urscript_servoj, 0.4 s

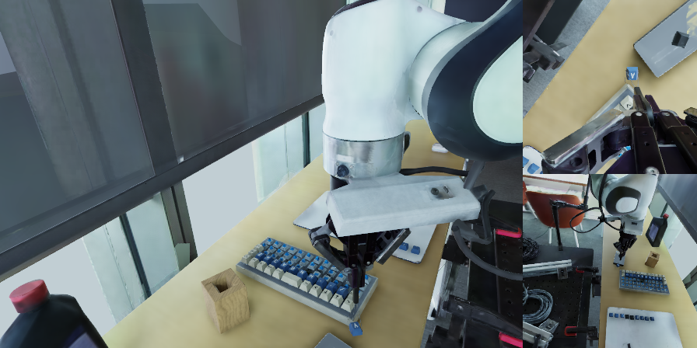R joints 26 20 -1 -134 0 155 73, 466 213 124, 0 0 -100, 75 66 0, 8. Camera 352 557 450, 56 -72 -41, -81 -57 -9
servoj([0.4570, 0.3527, -0.0257, -2.3455, 0.0060, 2.7013, 1.2802])
rq_move(233)

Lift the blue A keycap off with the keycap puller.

servoj([0.4427, 0.3780, -0.0116, -2.3621, 0.0154, 2.7461, 1.2463])
rq_move(255)
